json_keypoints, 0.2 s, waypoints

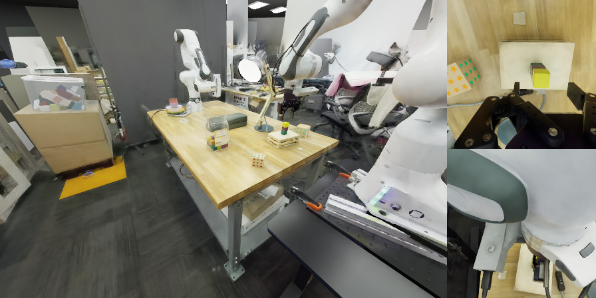R 507 -240 162, 1 0 -100, 24 97 0, 70. Camera 14 572 461, 71 -51 -49, -59 -81 -3
{"arm": {"points": [505.9, -239.3, 282.0, 496.2, -283.6, 162.1, 517.4, -196.1, 161.8]}}

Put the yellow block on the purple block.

{"arm": {"points": [505.1, -239.1, 310.5, 494.5, -283.0, 190.4, 515.8, -195.1, 190.5]}}
